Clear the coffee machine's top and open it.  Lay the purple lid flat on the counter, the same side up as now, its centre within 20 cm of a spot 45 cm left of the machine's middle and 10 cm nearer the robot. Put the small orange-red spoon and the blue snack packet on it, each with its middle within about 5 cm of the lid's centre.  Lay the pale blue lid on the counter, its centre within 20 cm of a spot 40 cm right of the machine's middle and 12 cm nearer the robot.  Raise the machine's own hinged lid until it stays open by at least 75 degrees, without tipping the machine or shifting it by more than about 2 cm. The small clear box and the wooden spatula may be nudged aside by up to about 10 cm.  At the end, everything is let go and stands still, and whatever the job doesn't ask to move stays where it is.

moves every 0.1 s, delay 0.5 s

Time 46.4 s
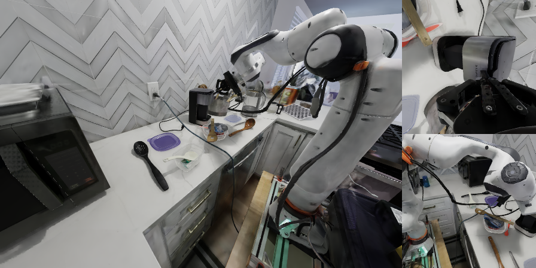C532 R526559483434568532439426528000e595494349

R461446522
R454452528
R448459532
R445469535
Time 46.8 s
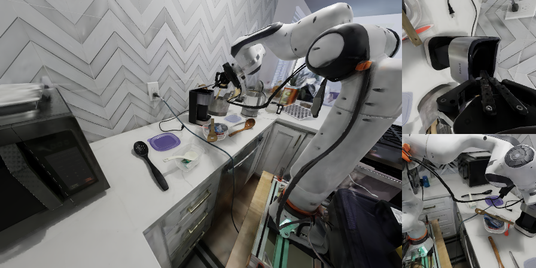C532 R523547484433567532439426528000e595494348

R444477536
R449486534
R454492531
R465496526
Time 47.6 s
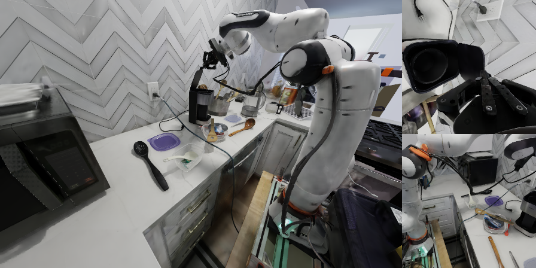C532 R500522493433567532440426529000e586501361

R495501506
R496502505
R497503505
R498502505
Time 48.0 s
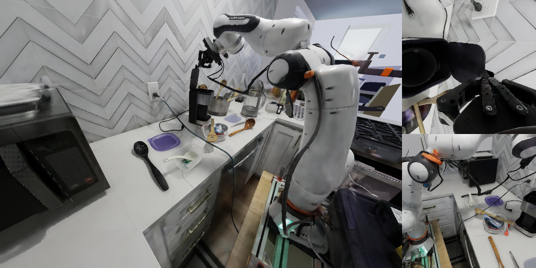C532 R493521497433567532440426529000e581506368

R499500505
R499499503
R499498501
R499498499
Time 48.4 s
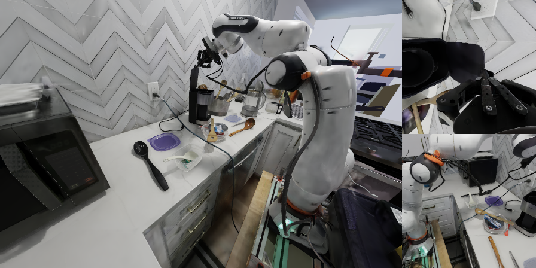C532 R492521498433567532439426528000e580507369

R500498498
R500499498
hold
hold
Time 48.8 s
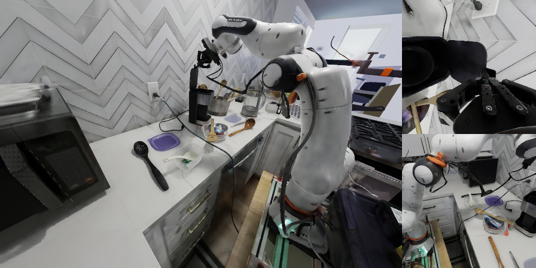C532 R492522499433568531439426528000e580509371

hold
hold
hold
hold
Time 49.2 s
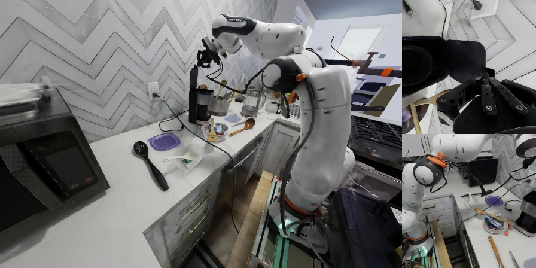C532 R492521499433567531439426528000e579509372

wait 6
R505501496
R511502494
R525505487
R538508481
R551518468500497496514
R559527455500494492508
R559538442499491486517
R558546432498489482508
R555552426497488479519
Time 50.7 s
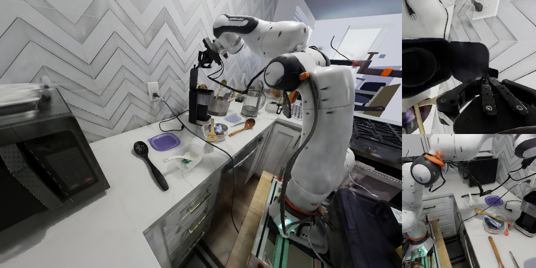C532 R495522497433568530439427530000e581507369

R553553425497487478511
R549556426497487477519
R547558429498486478510
R541562434498487479514
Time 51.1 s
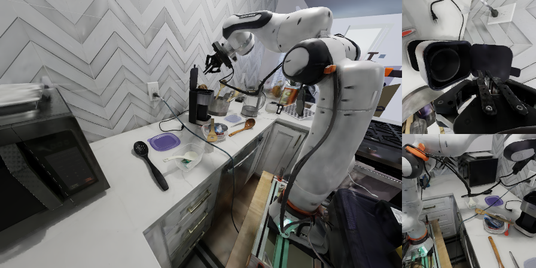C532 R507528489436572527435430530011e588500360

R537566438499487480507
R529568446499488482506
R522567454500489484500
R515561466502490487500
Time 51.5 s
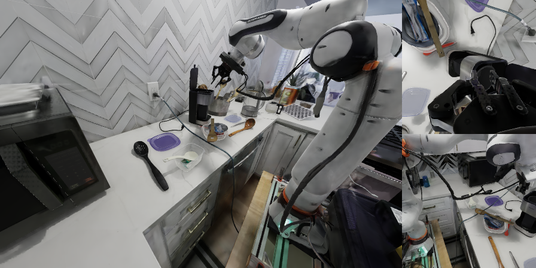C532 R524545467452587514417450525034e597493345

R511555475503491489500
R507544484504492491500
R506534490504493493500
R504522497505495495500
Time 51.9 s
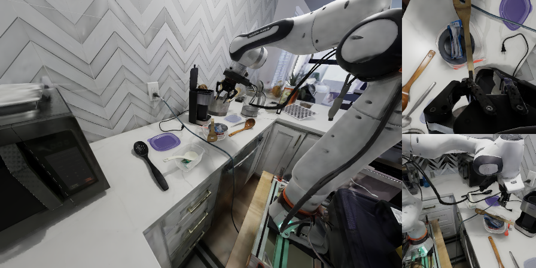C532 R533562449467594504408466519045e601491336

R502513501505495496500
R501505505506496498500
R500499508506497498500
R500497510506497499500
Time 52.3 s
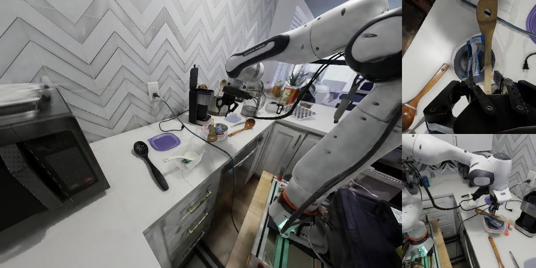C532 R537581437478598498403478514045e602491333

R499496510506497499500
R499496510506497499500
R499497510506497499500
R499497508504497499500
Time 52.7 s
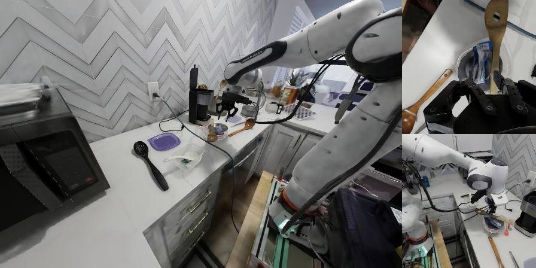C532 R538588434482598497402482512045e602491333

R499498505503498500500
R500499503
hold
hold
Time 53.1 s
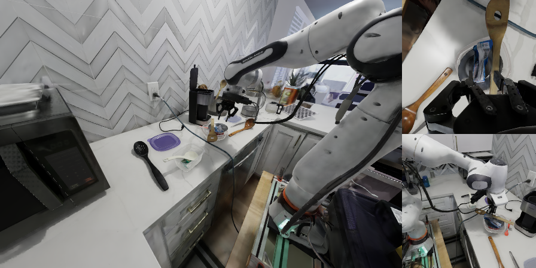C532 R538588434482598498402482511045e602491332

hold
hold
R499506500
R498512500
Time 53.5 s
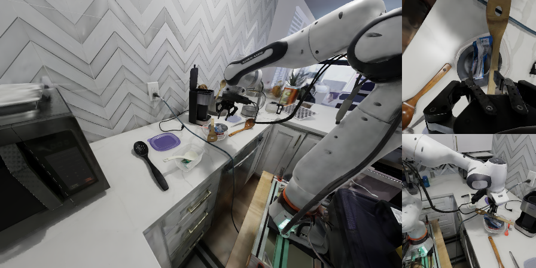C532 R538587436483598502402482508045e602491332

R496522500499501500500
R494530501499502500500
R492534502
R490536502
R490532502
R489529502
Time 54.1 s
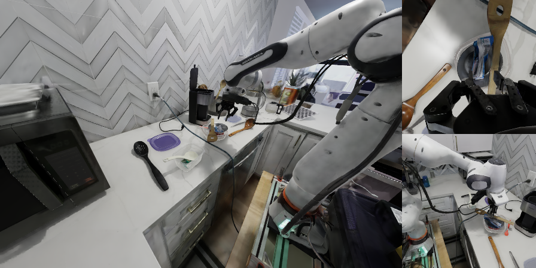C532 R538589436483598502402482508045e602491332

R490523502
R490519502498502502500
R491514502498502502500
R492510502498502502500
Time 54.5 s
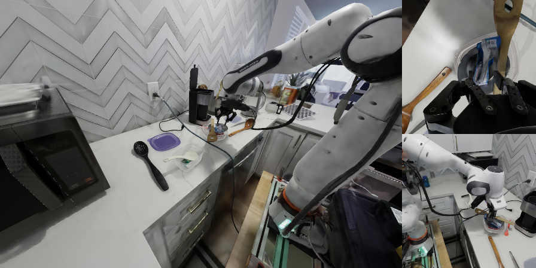C532 R538597436484599503402483508045e601491335

R492507502
R493506501
R493505501
R493504501
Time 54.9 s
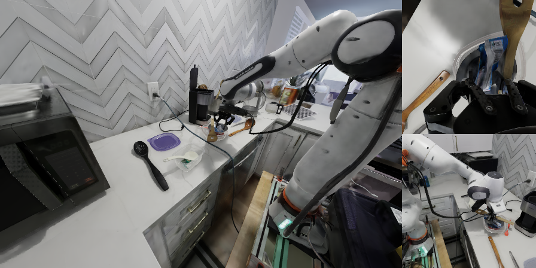C532 R537604436484599503402484508045e598491337

R493504501
R493504501
R494504501
R496502502
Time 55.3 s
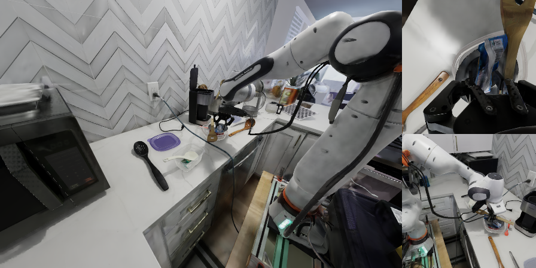C532 R537605436484599503402484508045e598492338

R497500503
R498498503
R499498503
R499498502
hold
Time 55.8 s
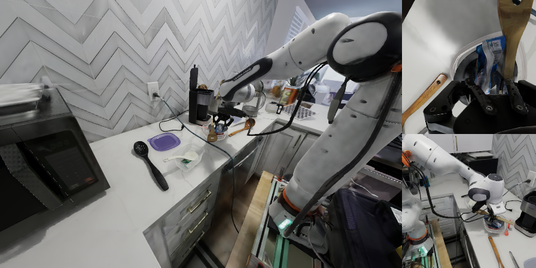C532 R535606436483599501402483510045e597492339

hold
hold
hold
hold
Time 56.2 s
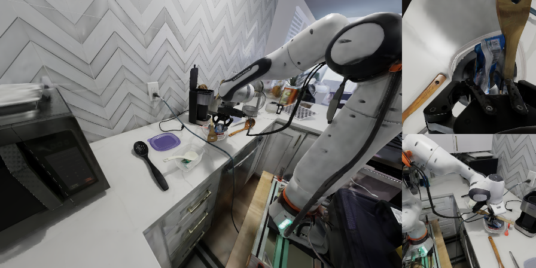C532 R535606436483598501402482510045e597492340

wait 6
R501500499500500500460
R501499499500500500460
R501499500500500500460
R501499499500500500465
R501500500500500500467
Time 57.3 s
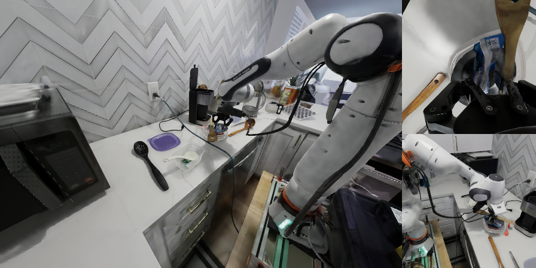C532 R535606437483598501402482510045e597492340

R501500500500500500468
R501499500500500500468
hold
hold
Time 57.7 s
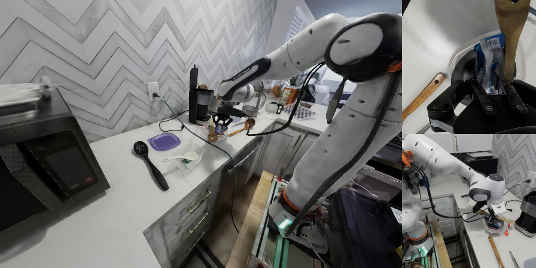C532 R535606437483598501402483510032e597492340

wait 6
R502495500
R502490500
R503475499
R504462498
R489453488502504499490
R474449478504507498490
R455454467505512497490
R440461459506514496490
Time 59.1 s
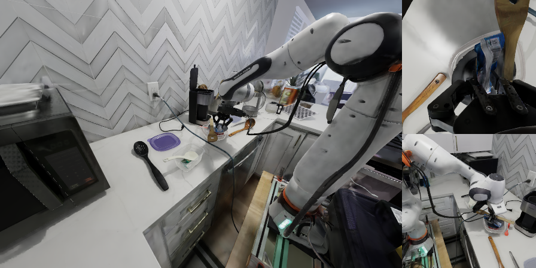C532 R535605436482598501402483510032e597492339

R430471459506515496490
R426479463506516496490
R423487470506516496490
R421492475505516496490
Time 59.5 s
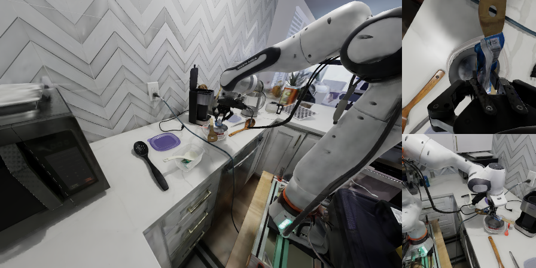C532 R531592434481598502403481512031e600491334

R417498480505516496490
R413502483505517497490
R410506486505517497490
R407509488505516497490
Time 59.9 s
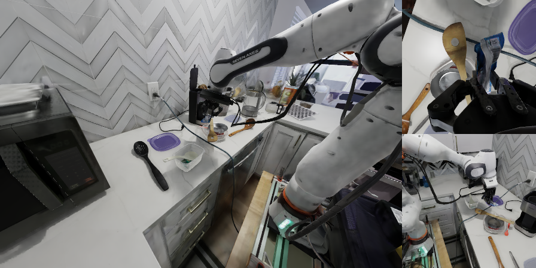C532 R511581420484598509404483523031e600491328

R407520495505516498490
R408531502505516498490
R421547516504515499490
R434559526503513499490
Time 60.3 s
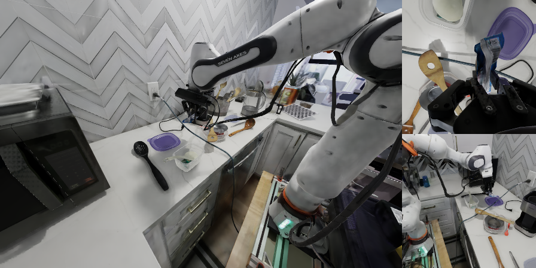C532 R489578412489598517408484536031e592492333

R450562532503510499490
R460560533503508499490
R467550527503506500490
R469542521504505502490
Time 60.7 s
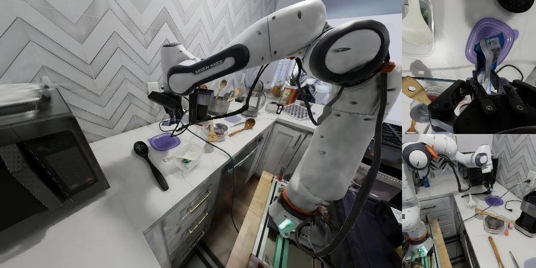C532 R468581408494597522413484546031e579496341

R473535513504504503490
R476531508504503503490
R480528503504502503490
R482528501504501503490
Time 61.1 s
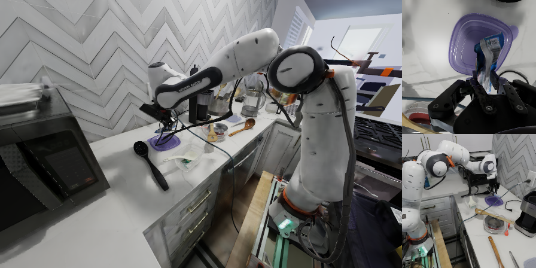C532 R456600417500597523417487555031e563508354

R483524499504501503490
R485520498504501503490
R485514498504500503490
R486509498503500503490
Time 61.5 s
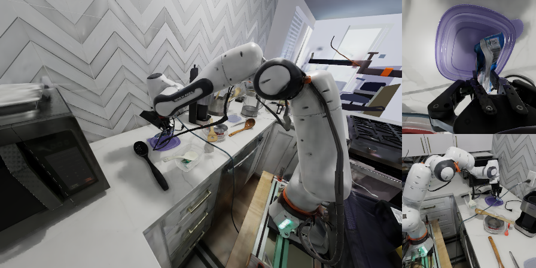C532 R452610421501597523419487558031e557514358

R487506497503500503490
R487506497503500503490
R487506497503500503490
R487506497503500503490
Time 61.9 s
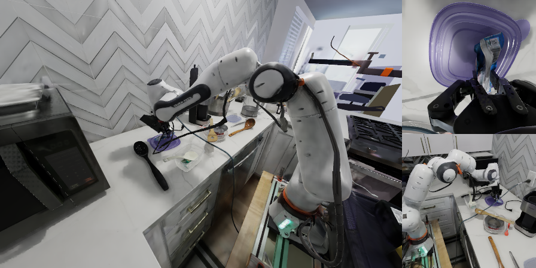C532 R451615422501597524419487558031e555517359

R489506497503501502490
R493505498
R497502500
hold
hold
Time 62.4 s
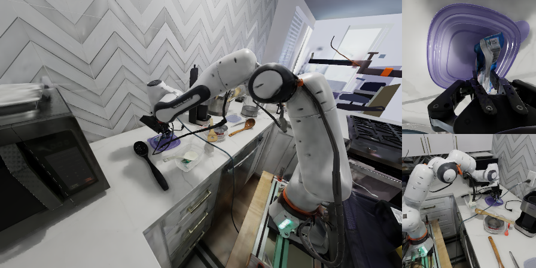C532 R450616422500597524419486557031e555517359

hold
hold
hold
hold
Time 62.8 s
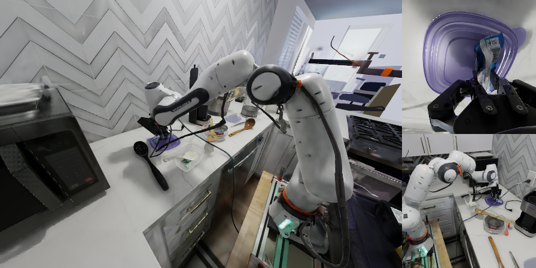C532 R448617421499596527420483558031e553518358

R500500500500500500514
R500500500500500500509
R500500500500500500509
hold
hold
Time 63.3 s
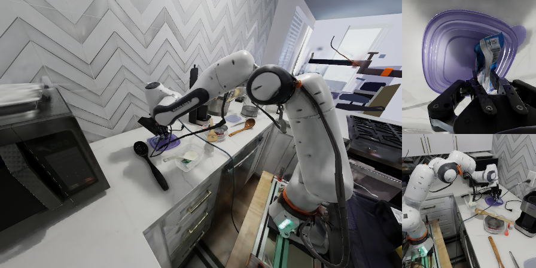C532 R448617421499596527420483558031e553518358

hold
hold
hold
hold
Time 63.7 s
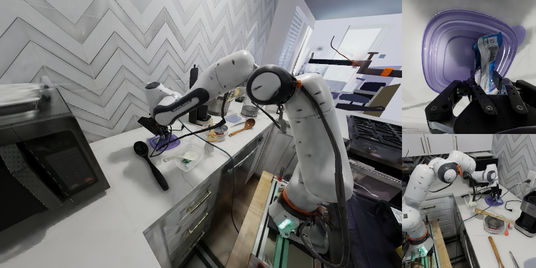C532 R448617422499596527420483558040e553518358

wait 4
R500495498
R500490496
R503475493499498499500
R508462490498496498500
R528447490495486492500
R546437490492477487500
R563432492488468483500
R572432493486462480500
R573443496484457478495
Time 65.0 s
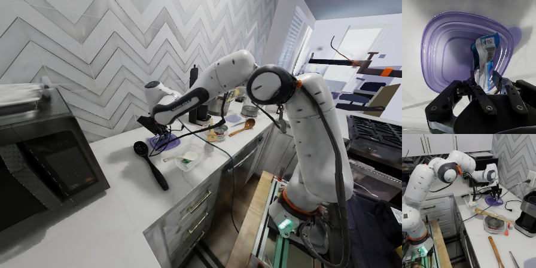C532 R447616422498596527420482558040e553518358

R570454498482453476495
R561470502481451475495
R551482507480450475500
R541494513480450475500
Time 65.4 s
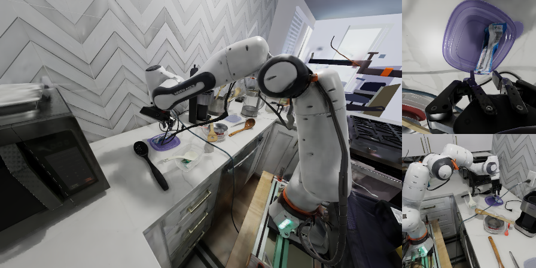C532 R457598422505597524409495540040e560511356

R535501519481449475500
R530509526481450475500
R527514530481450474500
R526519535482453476494
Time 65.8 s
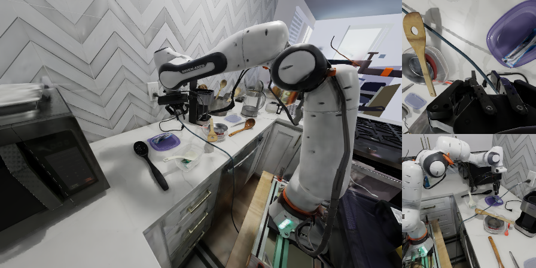C532 R475585424518597517402518502035e567506355

R524523539483455477494
R522528541485463481494
R520532543487469483500
R515534541489477488500
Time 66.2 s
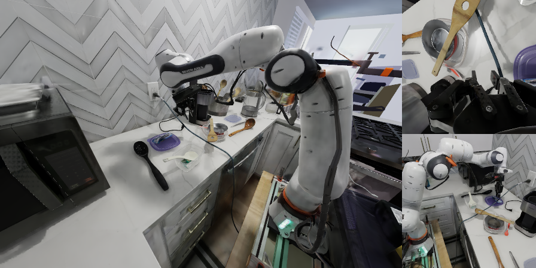C532 R489584431537591515425539447034e565509359

R510534541491481492500
R506529535493486495500
R504524530495488496500
R501516522496491497500
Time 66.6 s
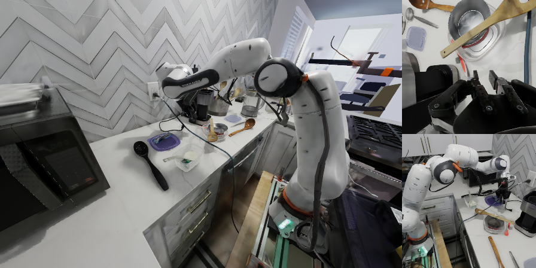C532 R496592443550584522463543418027e561515364

R499509516497492498500
R497503509497494499500
R497500506498495500500
R498498504498496500500
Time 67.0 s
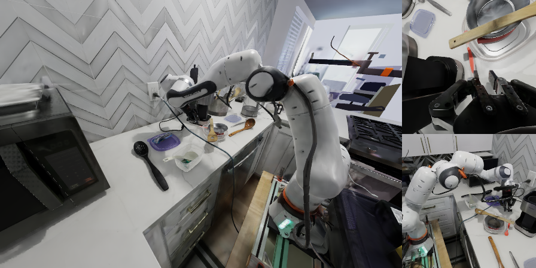C532 R501603454554581524481540410026e559520370

R498498504498497500500
R499498503498497500500
R499499503498497500500
R499499502498497500500
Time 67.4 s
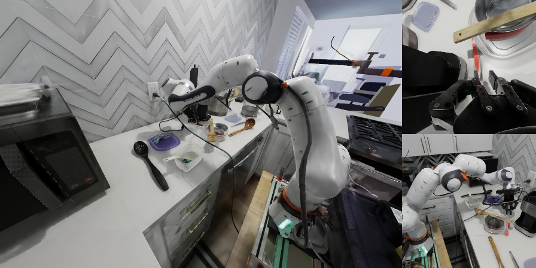C532 R502607458555580525486539409026e558523372

hold
hold
hold
hold
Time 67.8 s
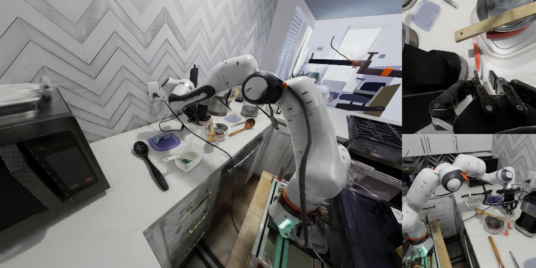C532 R501606458554580526487538409026e558524372

hold
hold
hold
hold
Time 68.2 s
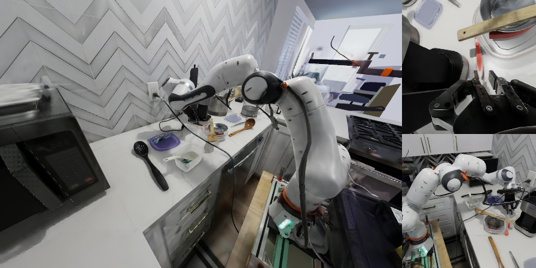C532 R501606459554580526489537408026e558524372

hold
R503506500
R506510502
R510517504500501500495
R515523505499501500495
R517525504
R518524503
R516519502
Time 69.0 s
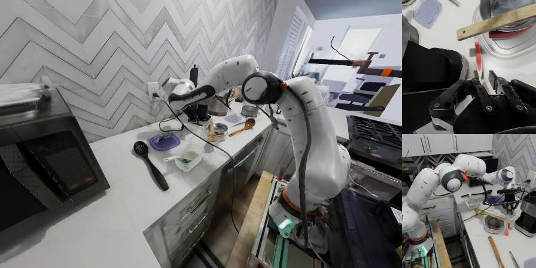C532 R501606459554580526489537408026e558524372

R515515500
R512511499
R510508498
R508505497
